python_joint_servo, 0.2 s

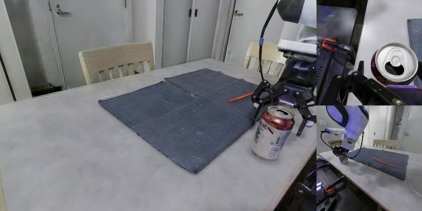R joints -24 5 7 -159 54 127 17, 293 52 84, -9 72 -69, 99 12 -1, 88. Camera 192 508 330, 66 -59 -48, -65 -76 4
arm.servo_j([-0.415, 0.091, 0.123, -2.775, 0.937, 2.221, 0.304])
arm.gripper.move(0.088)

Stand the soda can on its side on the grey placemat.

arm.servo_j([-0.406, 0.092, 0.131, -2.781, 0.952, 2.254, 0.297])
